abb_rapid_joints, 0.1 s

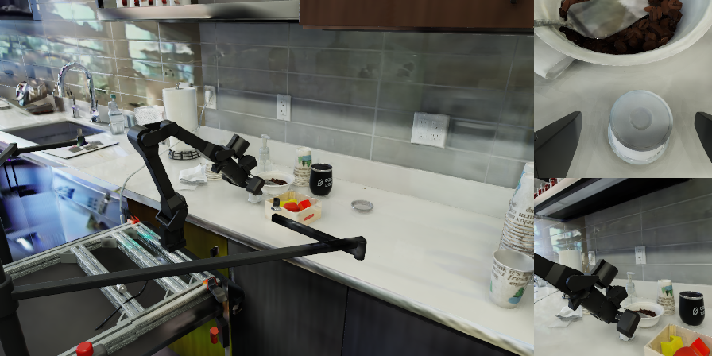R joints -1 73 36 -11 0 0, 338 -8 46, 68 -1 -73, -2 -100 -1, 74. Camera -508 -985 616, 63 68 -38, 73 -68 0
MoveAbsJ [-1.5,72.8,36.4,-10.6,-0.3,0.0], vmax, fine, tool0;
g_MoveTo 73.7;

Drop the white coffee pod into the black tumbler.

MoveAbsJ [-1.3,74.5,35.7,-8.2,0.1,0.5], vmax, fine, tool0;
g_MoveTo 73.5;
